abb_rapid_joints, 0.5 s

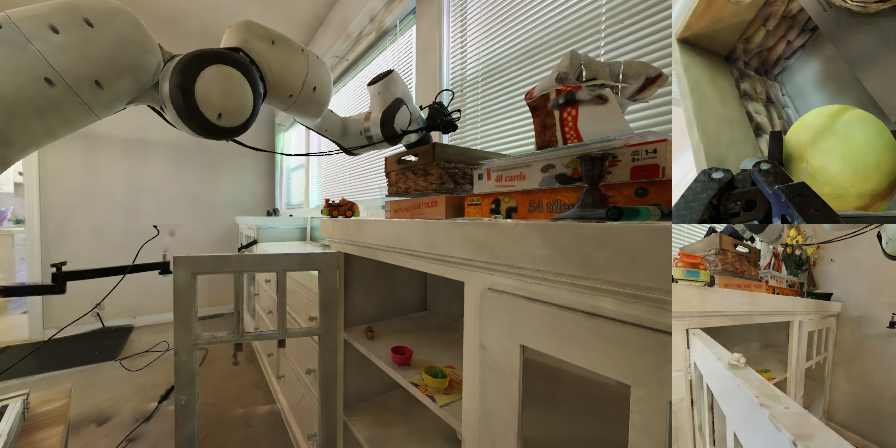R joints -11 52 20 -45 -16 151 -120, 960 -22 519, 82 6 -57, -46 -53 -71, 62. Camera 192 -462 394, 64 77 -3, 77 -64 0
MoveAbsJ [-11.2,51.9,20.1,-45.3,-16.2,151.3,-120.2], vmax, fine, tool0;
g_MoveTo 61.5;

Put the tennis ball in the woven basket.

MoveAbsJ [-11.2,51.7,20.0,-45.6,-16.3,150.9,-120.1], vmax, fine, tool0;
g_MoveTo 76.5;
